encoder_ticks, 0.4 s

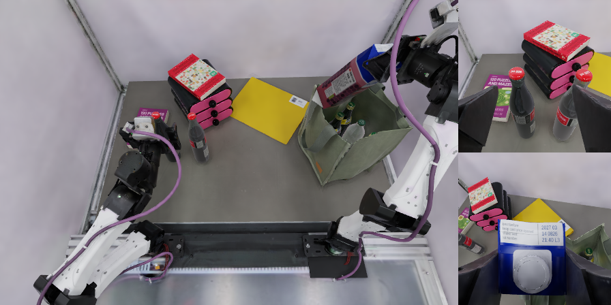R joints -26 87 133 -64 -47 -2, 332 -325 503, 89 40 -21, 35 -91 -22, 59. L joints -30 36 40 1 -30 3, 280 244 328, 100 0 7, 0 -100 0, 85. Camera -172 13 959, 49 3 -87, 0 -100 -4
1756,3036,3561,1315,1508,2026,59,1701,2453,2498,2060,1710,2080,85

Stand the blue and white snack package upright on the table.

1916,2987,3586,1458,1634,2054,19,1701,2453,2498,2060,1710,2080,86
